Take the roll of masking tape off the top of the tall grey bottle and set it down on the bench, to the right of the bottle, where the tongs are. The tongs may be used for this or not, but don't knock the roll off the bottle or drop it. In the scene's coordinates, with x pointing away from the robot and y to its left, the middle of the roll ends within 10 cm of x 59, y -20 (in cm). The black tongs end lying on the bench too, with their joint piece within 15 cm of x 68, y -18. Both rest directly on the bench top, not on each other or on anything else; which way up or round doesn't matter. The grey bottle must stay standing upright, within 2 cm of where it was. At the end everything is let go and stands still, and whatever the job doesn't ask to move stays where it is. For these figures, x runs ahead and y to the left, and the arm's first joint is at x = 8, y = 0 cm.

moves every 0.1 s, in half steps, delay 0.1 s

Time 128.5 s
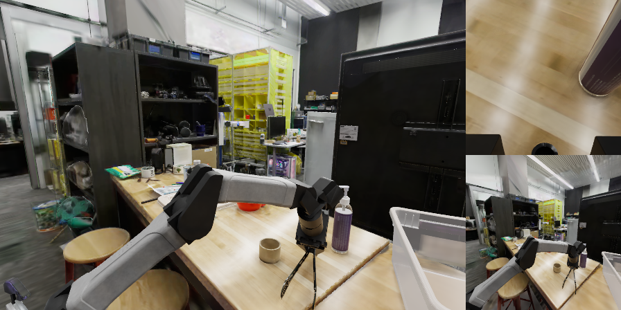C512 R556605404532573560589499454020

R478516516497524503490
R490536512499520502490
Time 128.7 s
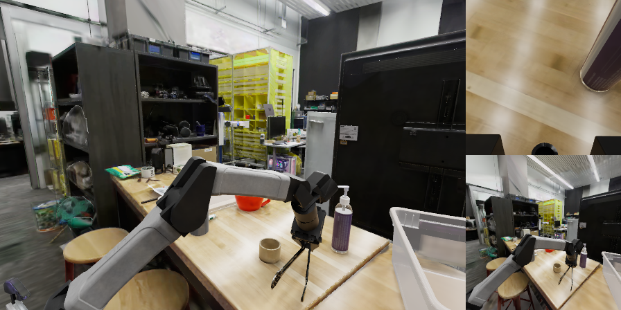C512 R554603405534573559586500449020

R497544503497518503490
R503538497496516502490
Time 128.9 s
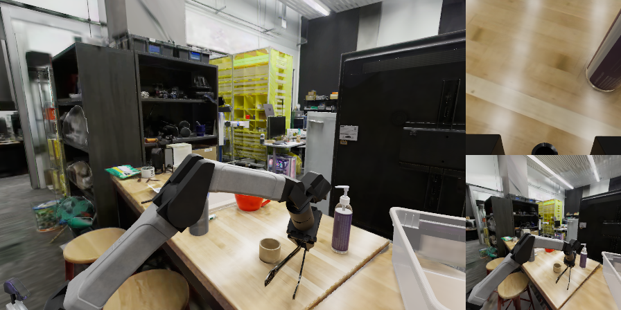C512 R552605407535574557584501446020

R505526497498512499490
R504526501498508499490
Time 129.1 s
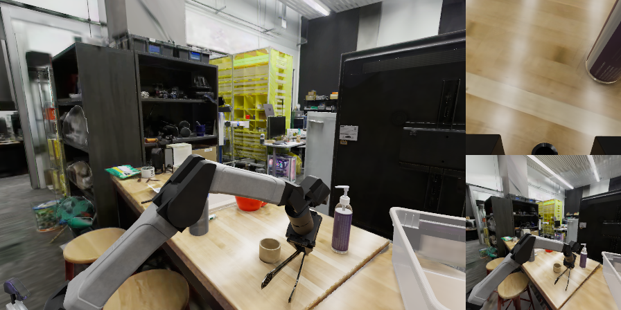C512 R552607406536575556583502444020

R500530500498506499490
R499526502
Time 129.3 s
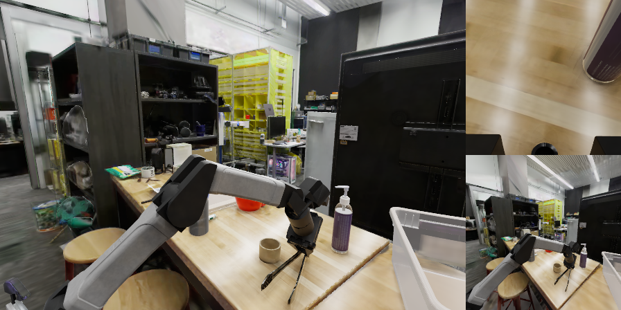C512 R553608406538574555582501443020

R499522502
R499516502
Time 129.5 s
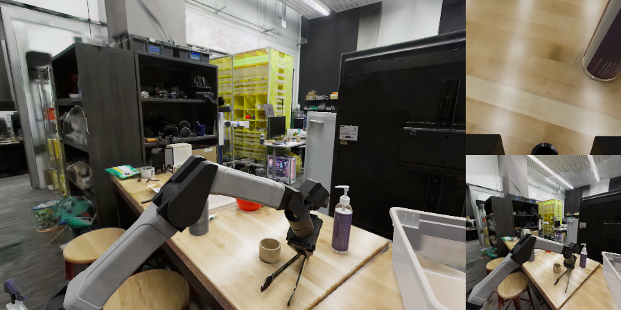C512 R553610406538574555581501442020

R499512504
R496514502
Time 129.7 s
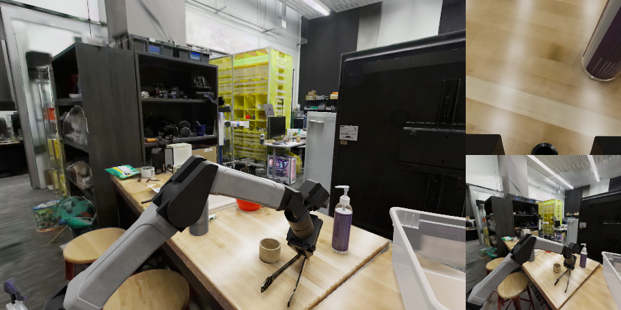C512 R553610406539574555581501442020

R494514500
R494514500
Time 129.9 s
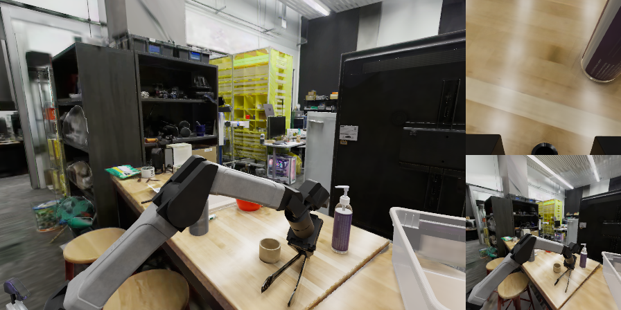C512 R553609406539573555581501442020

R494512500
R494510500
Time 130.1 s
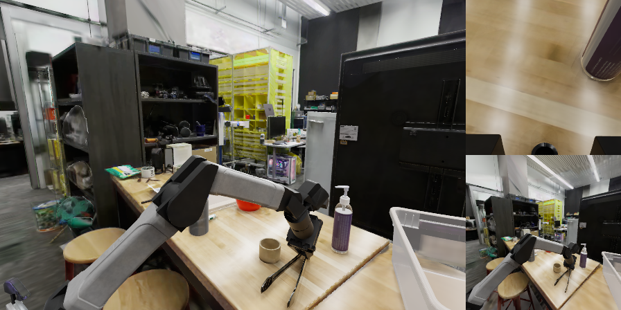C512 R553610406540574555581500441020

R494508500
R494508500
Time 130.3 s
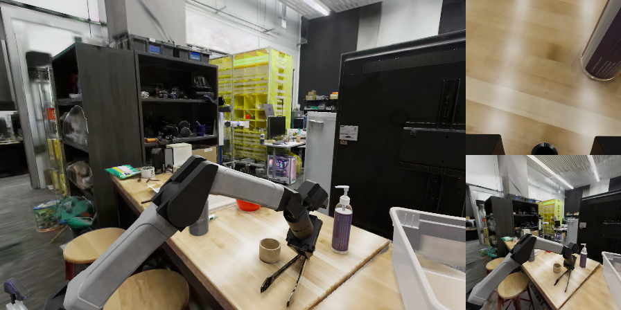C512 R553610406540574554581499441020

R494506500
R496506499
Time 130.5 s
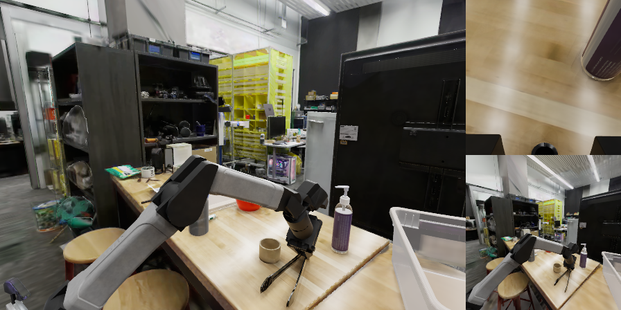C512 R553610406540574554581499441020

R496506499
R497506500
R497504500
R497504500
R497504500
R497504500
R497504500
R497504500
hold
R497504500
R497504500
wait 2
R497504500499498502534
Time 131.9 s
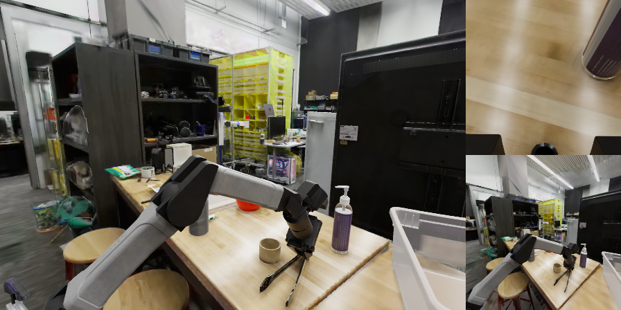C512 R553611406540574554580500441020

R498502499499498502534
R498504499499500502526
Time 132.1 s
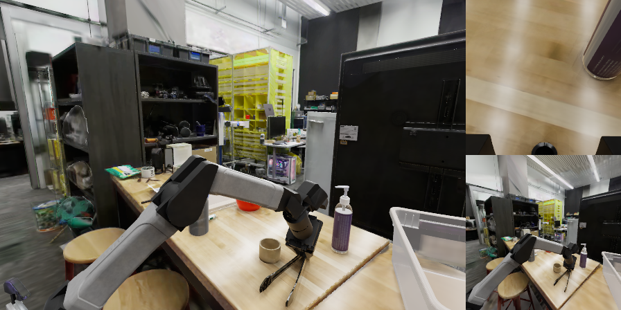C512 R553611407540574554581500441038

hold
hold
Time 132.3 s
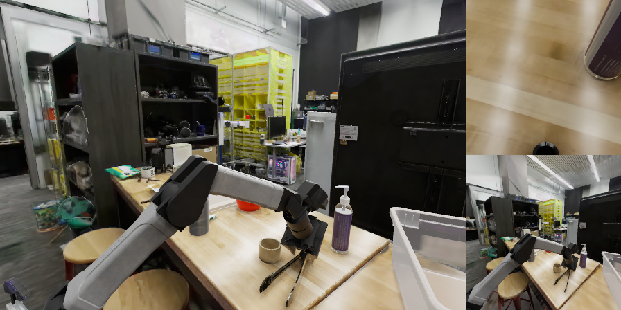C512 R552611407539574555581500441055

hold
hold
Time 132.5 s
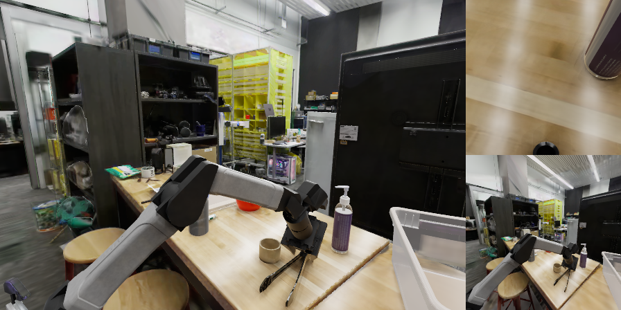C512 R552611407539574554581501441054

hold
R500488494
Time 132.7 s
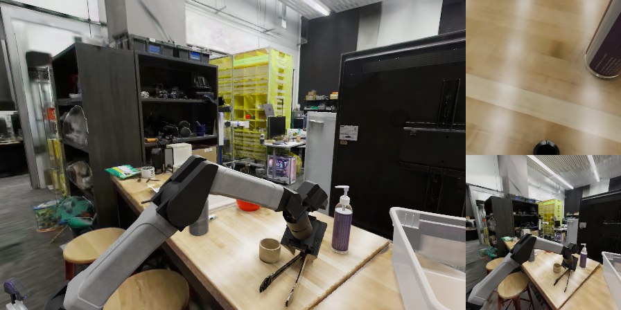C512 R552611406539574554581501441054

R496474489
R489450480
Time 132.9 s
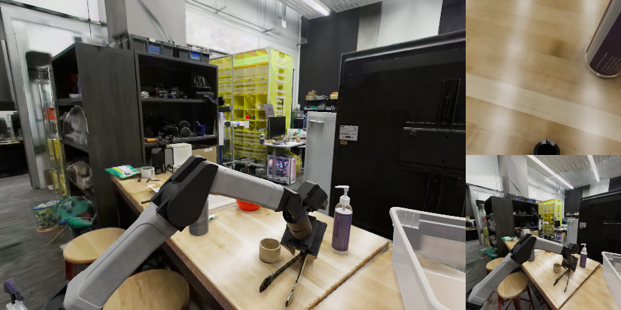C512 R552611406539575554581501441054

R485426471
R480402465
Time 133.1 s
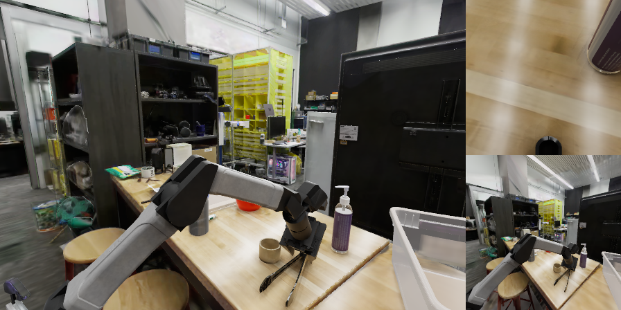C512 R550611406537576553581502441054

R480386462502500494500
R484394463502500494500
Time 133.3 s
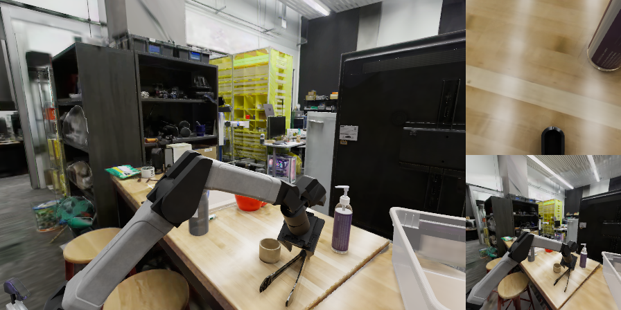C512 R548605405537576553581502441054

R486414461
R489446470
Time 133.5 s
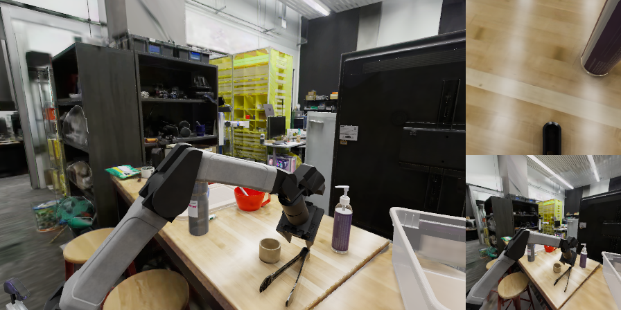C512 R547598403538575554581501441054

R493466478
R498472487
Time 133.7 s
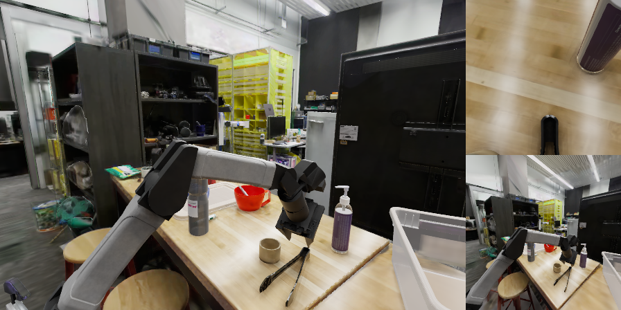C512 R546596401538576553580502440054

R501470490502498494500
R504468490504498493500
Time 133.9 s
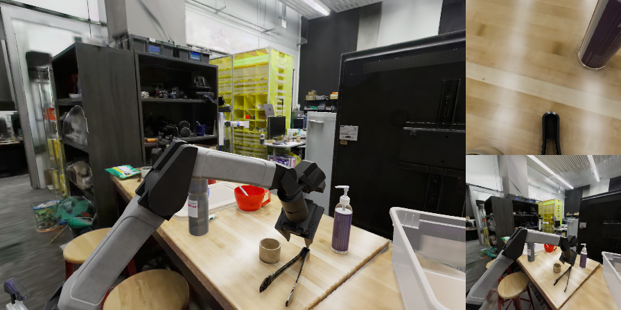C512 R546596401537576553580502440054

R505468491502498491500
R504470493502498494500
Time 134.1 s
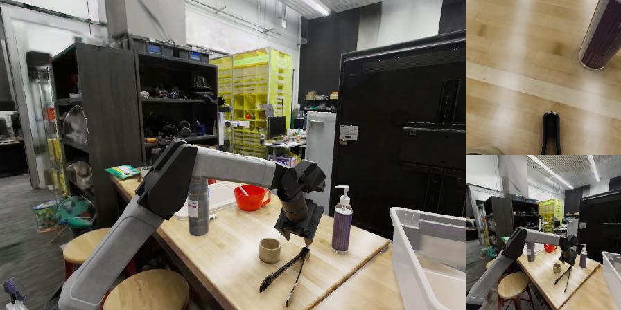C512 R546596401537576553580502441054

R504480493
R501492496
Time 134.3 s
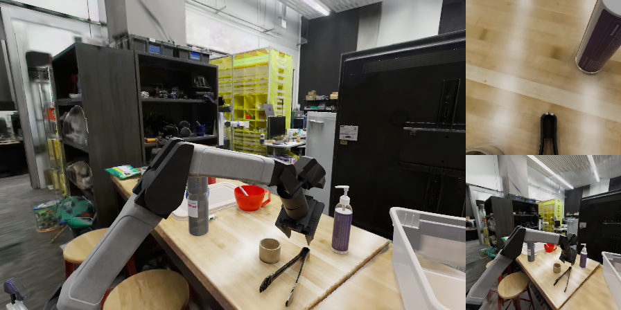C512 R546592400539575554581501441054

hold
R499504502
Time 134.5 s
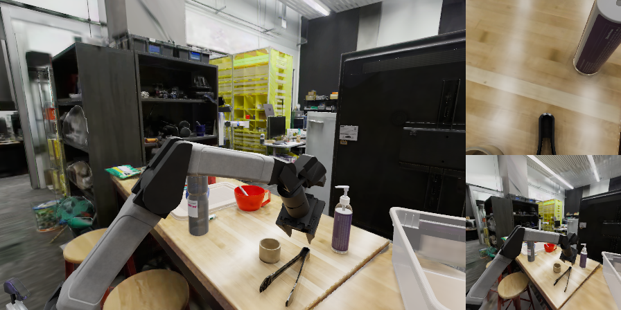C512 R547592399539574554581500441054

R499504502
R499504502
hold
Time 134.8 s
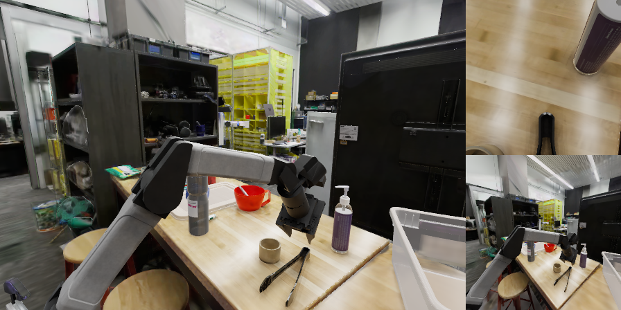C512 R546592399539574554581501441054

hold
hold
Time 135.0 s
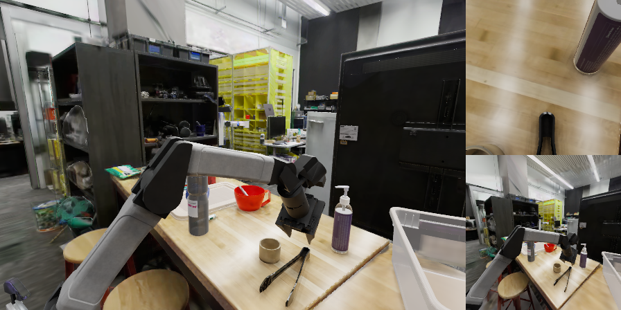C512 R546592399539575554581501441054

hold
hold
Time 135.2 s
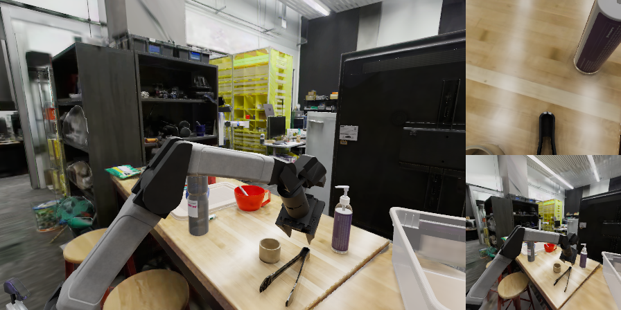C512 R546592399539575554581501441054

hold
hold
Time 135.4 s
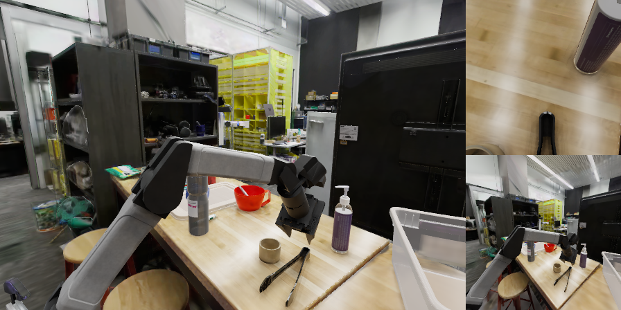C512 R546592399539575554581501441054

hold
hold
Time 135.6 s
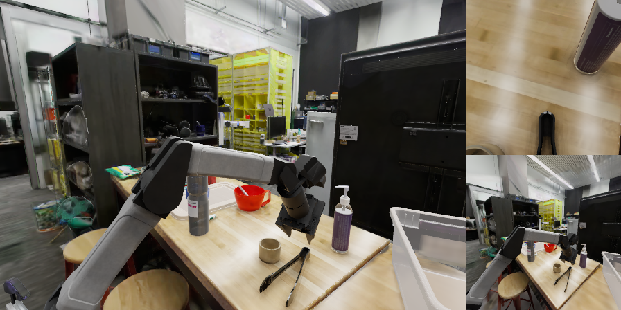C512 R546592399539575554581501441054

hold
hold
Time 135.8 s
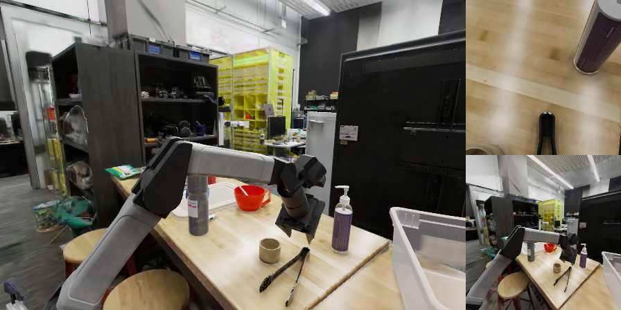C512 R546592399539575554581501441054

hold
hold
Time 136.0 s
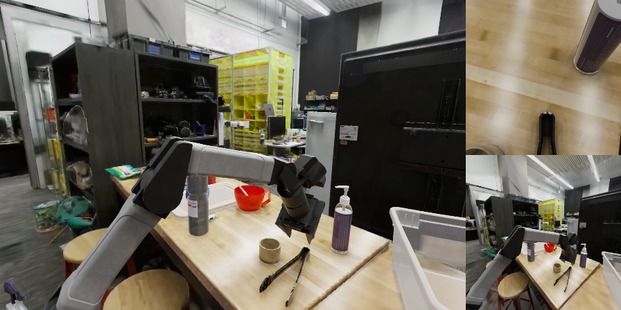C512 R546592399539575554581501441054

done
